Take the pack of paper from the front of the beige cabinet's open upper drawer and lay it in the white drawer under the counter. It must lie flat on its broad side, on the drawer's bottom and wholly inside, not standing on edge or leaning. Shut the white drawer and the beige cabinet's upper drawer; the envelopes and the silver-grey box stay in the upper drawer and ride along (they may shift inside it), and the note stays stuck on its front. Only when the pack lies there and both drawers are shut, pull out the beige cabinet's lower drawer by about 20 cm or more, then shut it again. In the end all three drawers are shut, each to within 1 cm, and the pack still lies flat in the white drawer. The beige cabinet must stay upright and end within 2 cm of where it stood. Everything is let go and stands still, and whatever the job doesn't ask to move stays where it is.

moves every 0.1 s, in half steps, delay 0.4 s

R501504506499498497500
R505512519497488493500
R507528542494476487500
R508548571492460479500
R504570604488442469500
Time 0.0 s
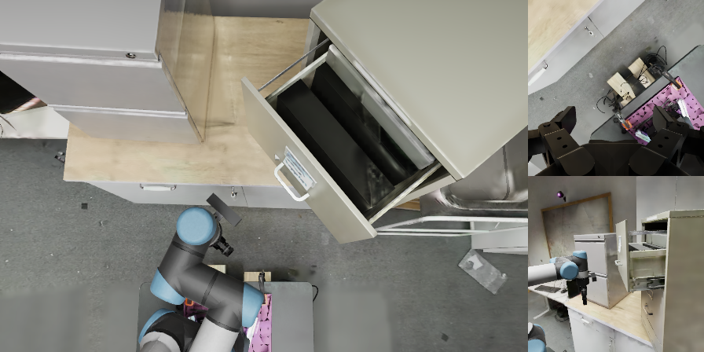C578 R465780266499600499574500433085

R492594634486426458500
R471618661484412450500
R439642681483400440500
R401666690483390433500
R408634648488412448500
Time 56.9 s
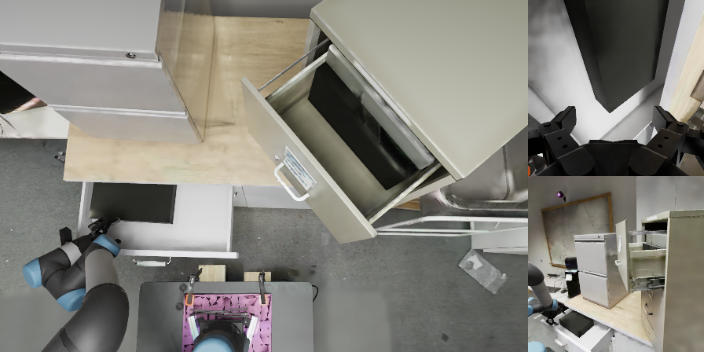C578 R378851274558564550512433573085

R501494491
R501496494
R500498496
hold
hold
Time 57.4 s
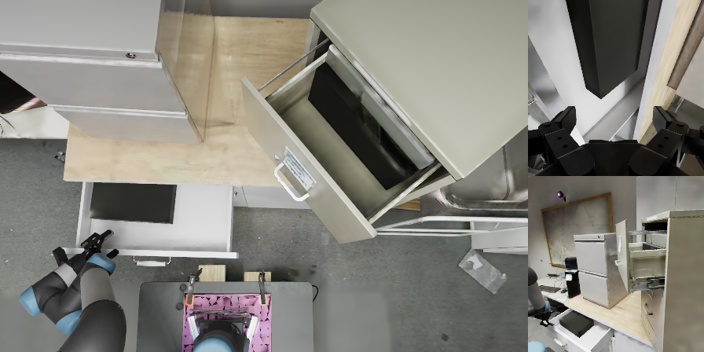C578 R378844266557554561503424564085

hold
hold
hold
R498508492500500500460
R497514482502498501460
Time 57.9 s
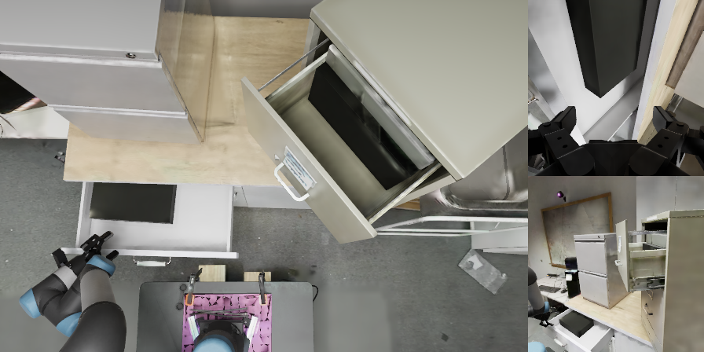C578 R378844265557554562503423564085

R496518472503498499460
R497522467
R497526463504498500460
R496528460504498500460
R498530458507498500460
R496528460506498499460
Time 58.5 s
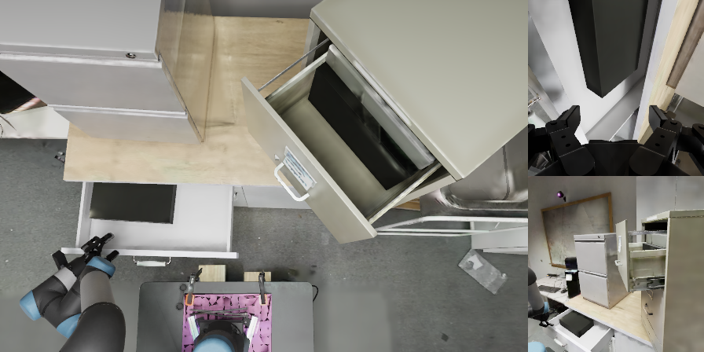C578 R378844264557553563503423563069

R496530460507498500460
R495530462506498499472
R495532462506498499485
R497532463504498500494
R498534466504498500500
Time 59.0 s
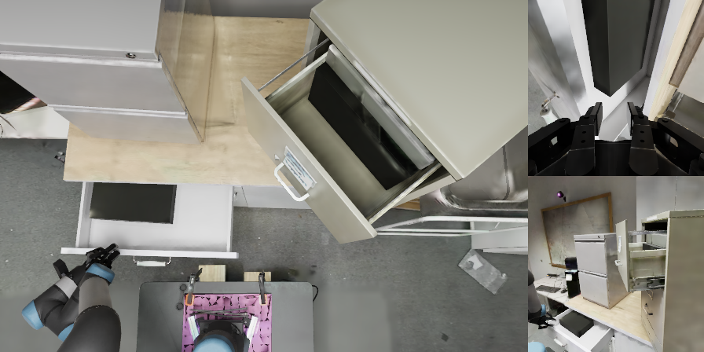C578 R377848258556552565503421561022

R498536466507498500500
R497540467507498500500
R497538470507498500500
R497542475507498500499
R497544479507498500499
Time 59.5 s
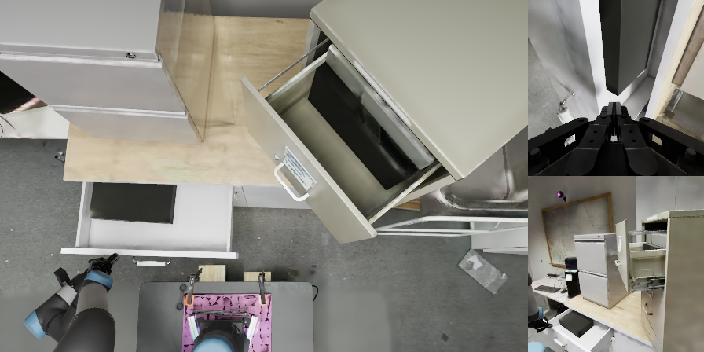C578 R376852252555550567503419559001

R497546482507498500499
R496546483506498501499
R496548488506498501499
R495548492506498501499
R495550497506498501499
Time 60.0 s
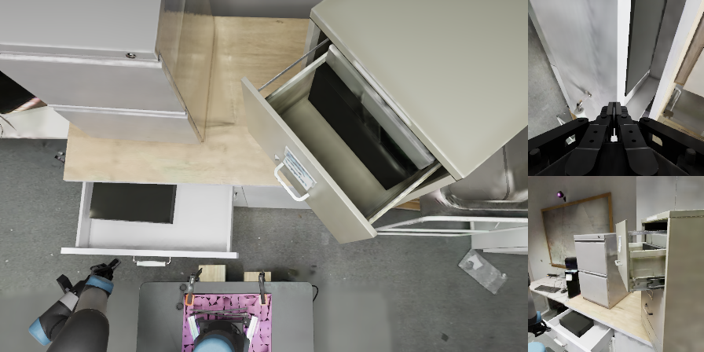C578 R376858248554548569502417556001

R494548499506498501499
R494548501507498500499
R493548503507498500499
R495550504507498500499
R494548506504498500499
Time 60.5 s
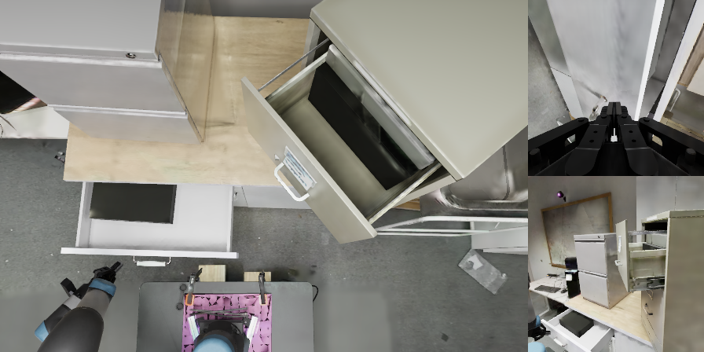C578 R375864246554546571502415553001

R495538511
R497526520
R499516521
R499510521
R499506521
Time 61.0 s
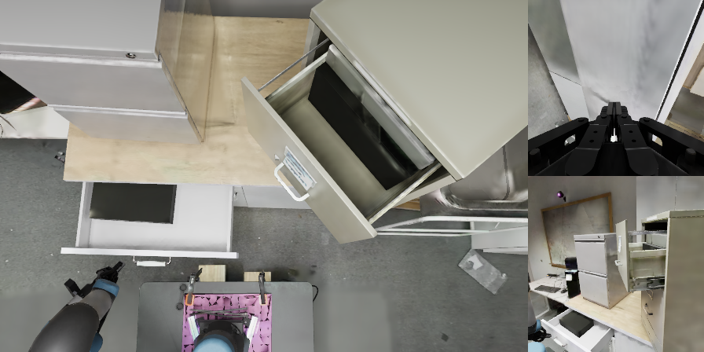C578 R375871247553544573502414551001

R500504519
R500502519
R500502519
R500502523
R500502526
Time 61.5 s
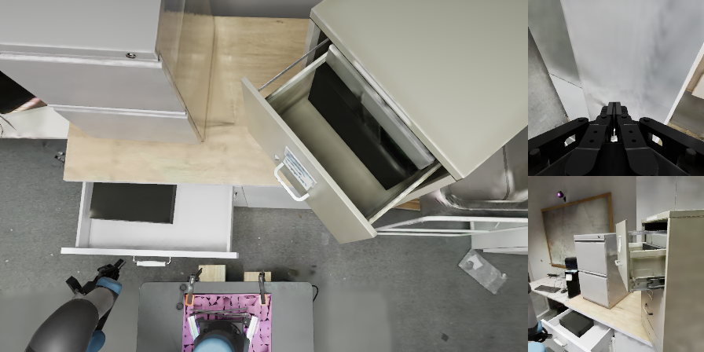C578 R375874249552544573502414550001

R502502532
R501502536
R501504540
R502504546
R502504550
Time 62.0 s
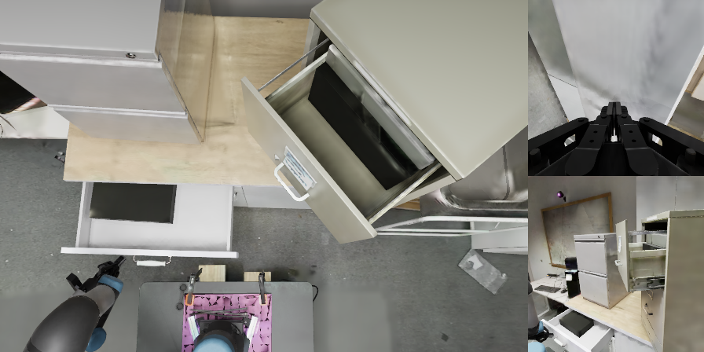C578 R375873252552544573502414550001

R501502552
R502502553
R502502553
R501502555
R502502550
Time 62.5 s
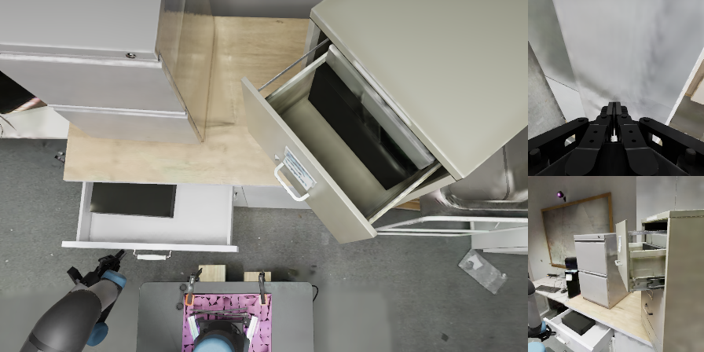C578 R375874257552544573502414550001

R502502550
R502502550
R501502552
R501502552
R502502553
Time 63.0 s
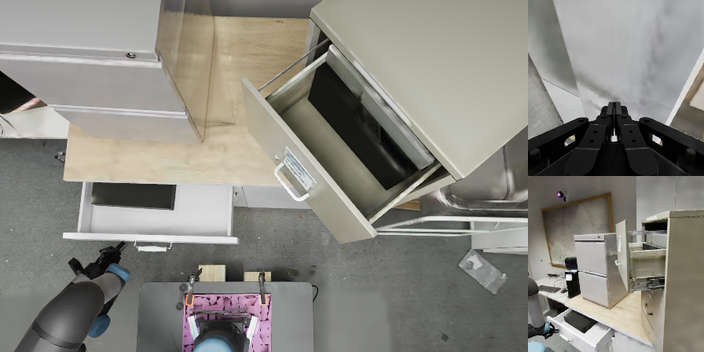C578 R375874265552544573502414550001

R502502553
R502502553
R502502550
R502502550
R502502550
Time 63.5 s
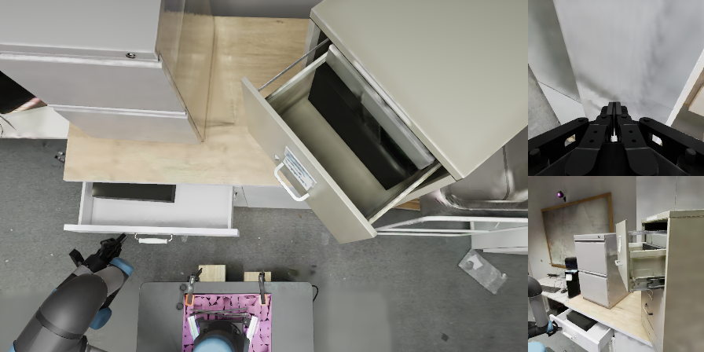C578 R375874272552544573502414551001

R502502553
R502502553
R502502553
R502502553
R502502553
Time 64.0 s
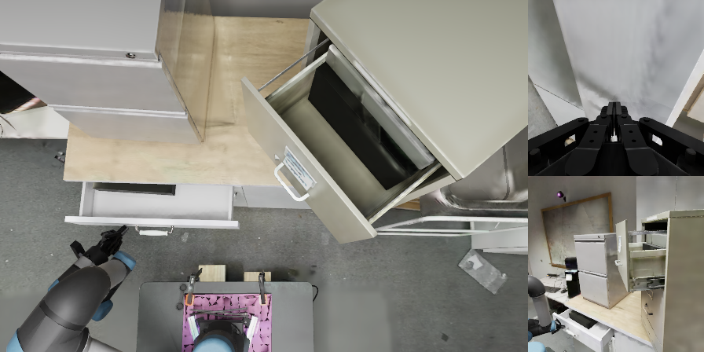C578 R375874279552544573502414551001

R502502550
R502502550
R502502550
R502502553
R502502553
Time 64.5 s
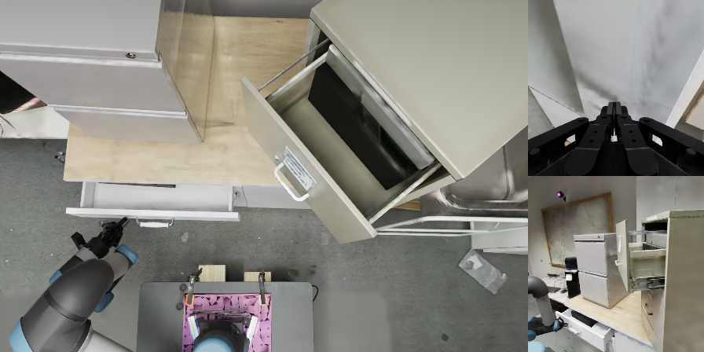C578 R376874286552544573501414550001

R502502553
R502502553
R502502553
R502502550
R502502550
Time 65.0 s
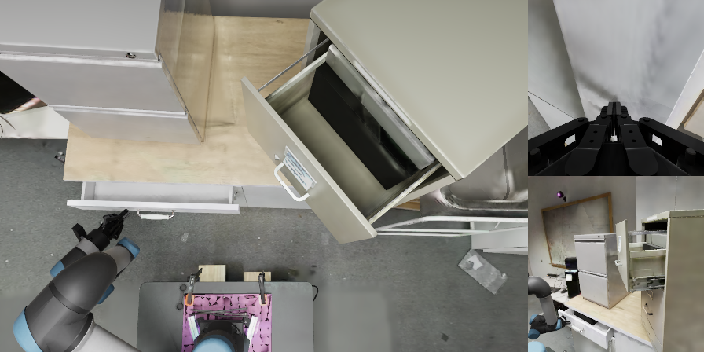C578 R376874293552544573501414550001

R502504550
R502504553
R502504553
R502504553
R502504553
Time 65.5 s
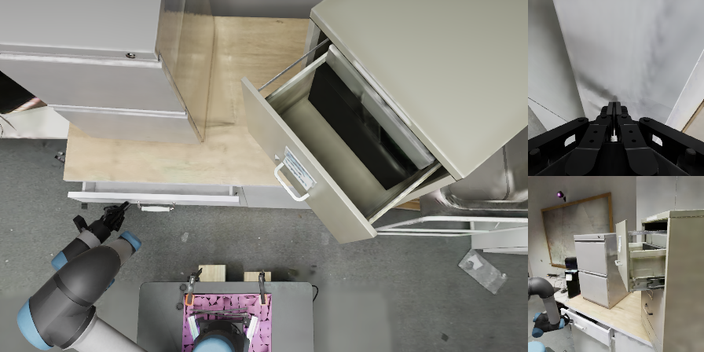C578 R376873301552544573501414550001

R502504553
R503504549
R502504546
R502504542
R503504537
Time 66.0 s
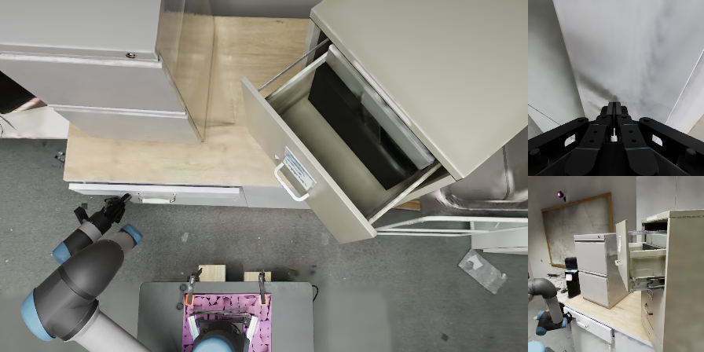C578 R376873308552543573502414550001

R502504534
R501504529
R501504524
R502504520
R501504517
